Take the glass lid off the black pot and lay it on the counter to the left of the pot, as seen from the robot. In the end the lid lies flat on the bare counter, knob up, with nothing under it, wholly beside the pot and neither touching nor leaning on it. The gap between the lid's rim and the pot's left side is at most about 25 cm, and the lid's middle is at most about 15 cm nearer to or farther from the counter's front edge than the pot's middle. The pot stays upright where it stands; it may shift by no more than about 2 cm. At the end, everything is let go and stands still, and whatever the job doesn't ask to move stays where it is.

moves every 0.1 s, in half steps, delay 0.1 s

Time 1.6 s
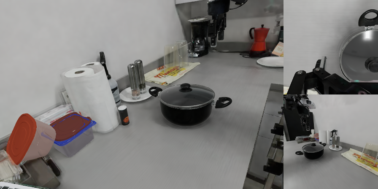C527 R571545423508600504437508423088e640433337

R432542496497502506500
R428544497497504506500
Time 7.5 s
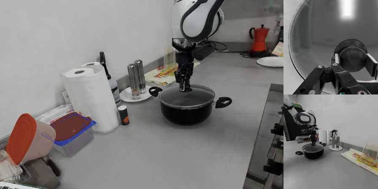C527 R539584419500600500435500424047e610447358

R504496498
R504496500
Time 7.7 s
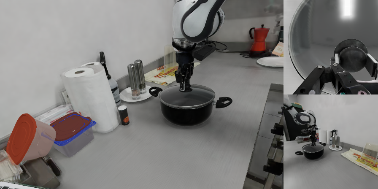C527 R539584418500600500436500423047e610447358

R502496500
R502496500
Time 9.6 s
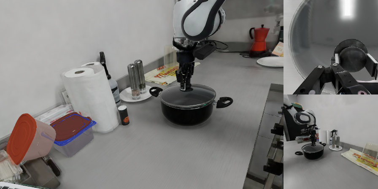C527 R539584418500600500436500423047e611447358

R494434499
R492412497502500500490
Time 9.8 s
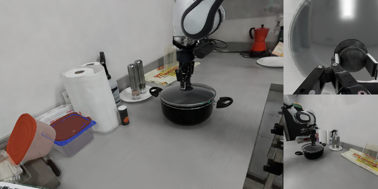C527 R539582418501600499436500423047e612446357

R475410475
R458416451
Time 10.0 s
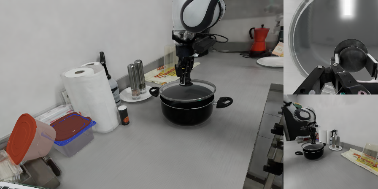C527 R539575419501600500436500423047e614444355

R444444431504502500490
R435470422
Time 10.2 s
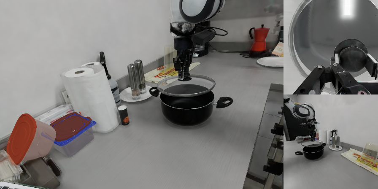C527 R536569415500600500437500423047e616442352

R435490422
R438502426504502497490
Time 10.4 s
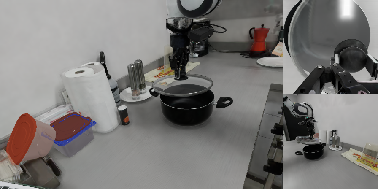C527 R531565408499600500437499423047e616441350

R440504432506502497490
R439504436506504497490
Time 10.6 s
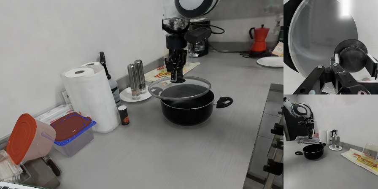C527 R526565402499600500437500422047e615441348

R435504438506504499490
R431508437504504498490
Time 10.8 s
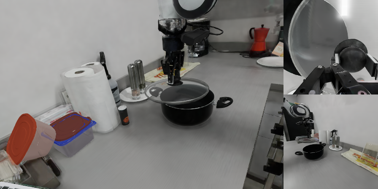C527 R523565396500600501437500422047e614441347

R429510439
R427518439504504498490
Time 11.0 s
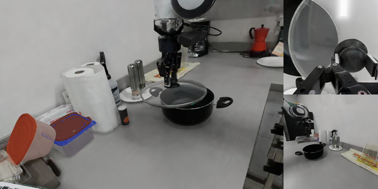C527 R518564390499600501437500422047e613441345

R425522439504504498490
R425526439504504497490
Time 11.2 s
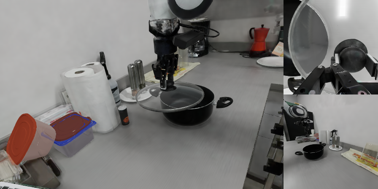C527 R514564385499600501437500422047e612441344

R423528438504504497490
R421530438504504498490
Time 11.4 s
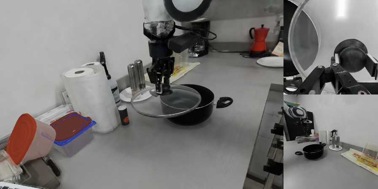C527 R510565379499600501437501422047e609442344

R419532436504504498490
R421534436504504498490
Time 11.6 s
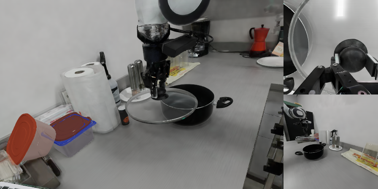C527 R505566374499600502437501422047e607444343

R421536436504504498490
R421538436506504499490
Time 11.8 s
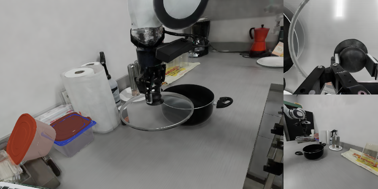C527 R500567368499600502437501423047e604445342

R439532458504504498490
R440544461
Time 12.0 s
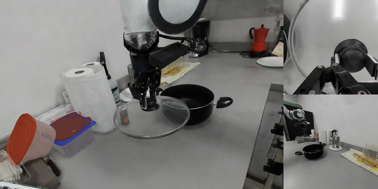C527 R496568363499600502437501423047e601447342

R440556461
R437568454504504498490
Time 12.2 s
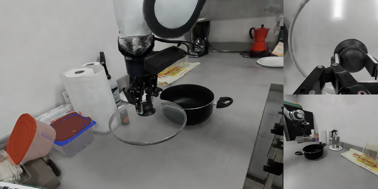C527 R493570359499600502437501423047e598449341

R444562461504502498490
R448576465
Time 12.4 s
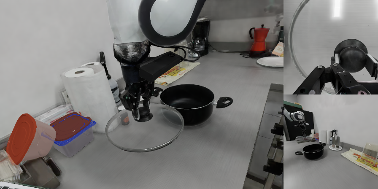C527 R489574355500600503437502423047e594452341

R453588472
R455602476
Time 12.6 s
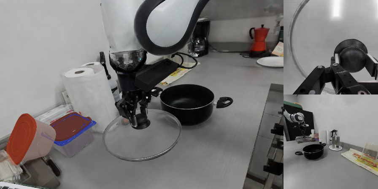C527 R488576353501600503437503422047e592454340

R458592483504504502490
R461598487506504503490
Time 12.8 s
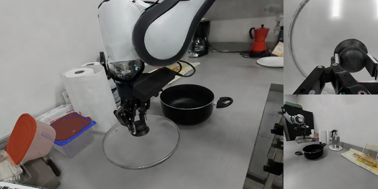C527 R487582351502600502437503422047e588457340

R467602492505504505490
R470602496505502505490
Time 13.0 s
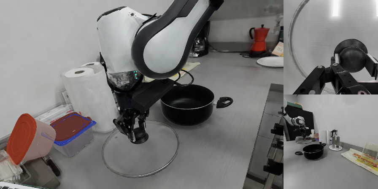C527 R485587350502600502437503423047e585460341

R474586501505502505490
R477578503506502503490
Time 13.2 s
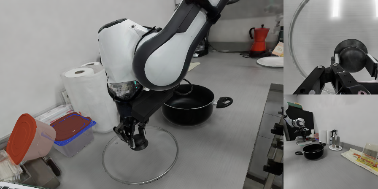C527 R485593349502600502437503423047e583463341

R479570504505502505490
R479564504505502505490
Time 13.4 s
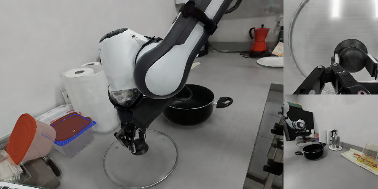C527 R484597349502600502437503423047e581465341

R481558504505502505490
R483554504506502503490
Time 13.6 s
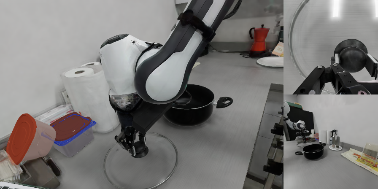C527 R484600349502600502437503423047e580467341

R484550502506502503490
R484546502505502505490
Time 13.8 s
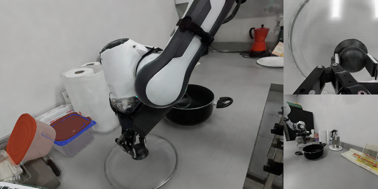C527 R484602349502600502437503423047e579468341

R486544502505502505490
R486544502505502505490
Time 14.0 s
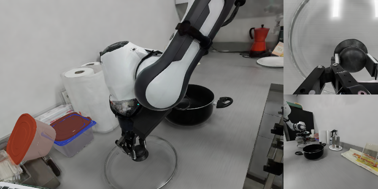C527 R483604349502600502437503423047e578469342

R488542503506502503490
R488542503506502503490
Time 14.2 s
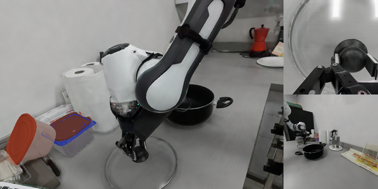C527 R483605349502600502437503423047e578470342

R488538503506502503490
R488532503505502505490
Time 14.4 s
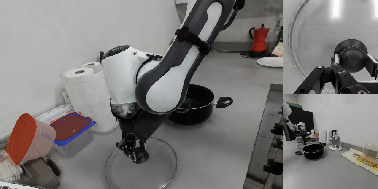C527 R483606349502600502437503423047e577471342

R488530503505502505490
R488526503505502505490
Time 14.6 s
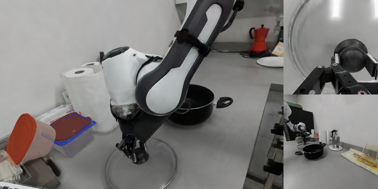C527 R483607349502600502437503423047e577471342

R490526503506502503490
R490526503506502503490
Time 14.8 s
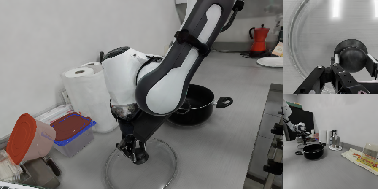C527 R483607349502600503437503423047e577471342

R492524501
R492518499
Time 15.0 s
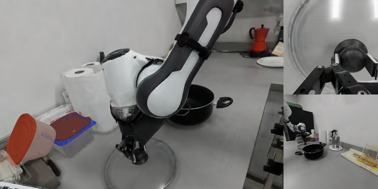C527 R483608349501600504436504423047e576472341

R496510500
R498504500
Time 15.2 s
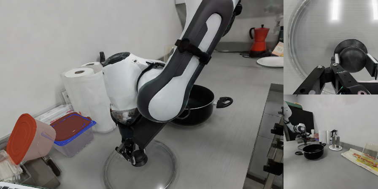C527 R482610349501600505436504423047e576473341

hold
hold
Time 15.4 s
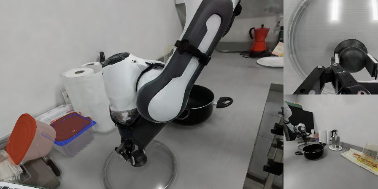C527 R482610349500600505436504423047e575473340

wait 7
R502498500498500500540
R502494500498500500540
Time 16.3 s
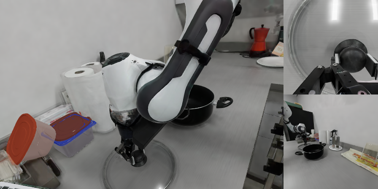C527 R482610349500600505436504423047e575473341

R502488500498500500540
R504482500498500500533
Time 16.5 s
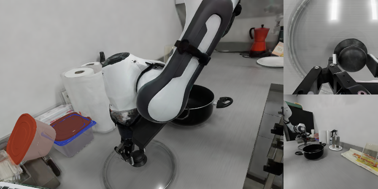C527 R481610350500600505436504423059e575473341

R504456497498500500524
R507432495498500500514
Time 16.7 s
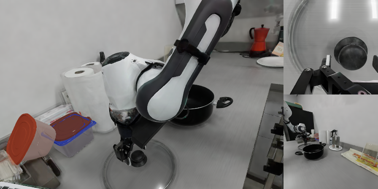C527 R481609350500600505436504424078e576473341

R511394493498500498505
R517364492
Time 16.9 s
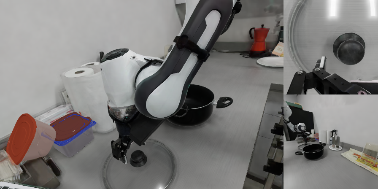C527 R479606351498600506435503424088e576472341

R526388489497500494500
R532424486497500494500
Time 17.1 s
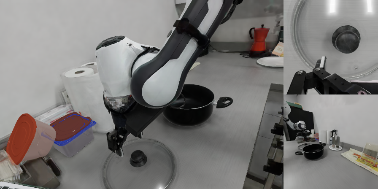C527 R478597351497600507435503424088e579468340

R536464484495498493500
R538490484493498491500
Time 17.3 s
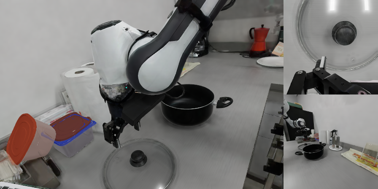C527 R477591351497600507435504424088e581465340

R536498484493500491500
R532494486493500493500
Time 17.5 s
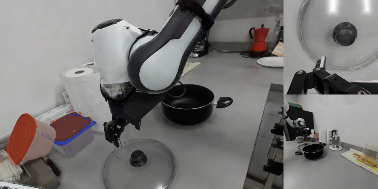C527 R478591351498600507435504424088e581464340

R524490487495498495500
R517488492
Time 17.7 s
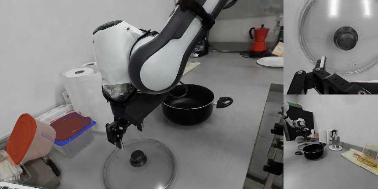C527 R480592350499600506435504424088e582464340

R511488495
R506492499
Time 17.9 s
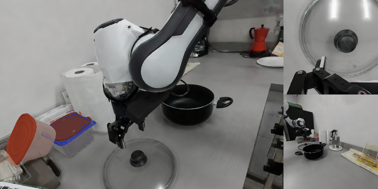C527 R481591349500600505436504423088e582463340

hold
hold
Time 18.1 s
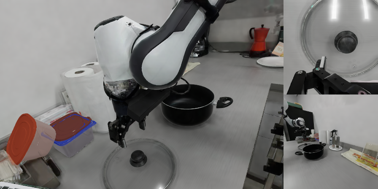C527 R482590349500600504436504423088e583462340

R496504502
R496504502
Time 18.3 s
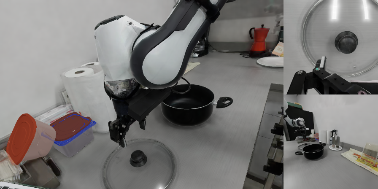C527 R482590349500600504436504423088e583462340

R496504502
R496504502
R494504501
R494504499
R494504499
R494504499
R494504499
R494504499
R494504499
R494502501
R494502501
R494500501
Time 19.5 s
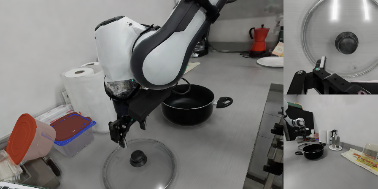C527 R482590349501600504436504423088e583462340

R496500500
hold
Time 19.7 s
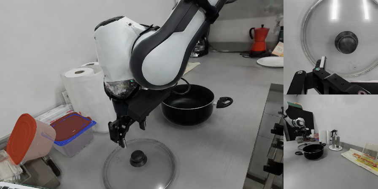C527 R482590349500600504436504423088e583462340

hold
hold
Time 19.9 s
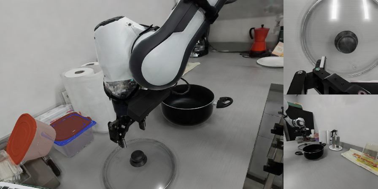C527 R482590349500600504436504423088e583463340

done
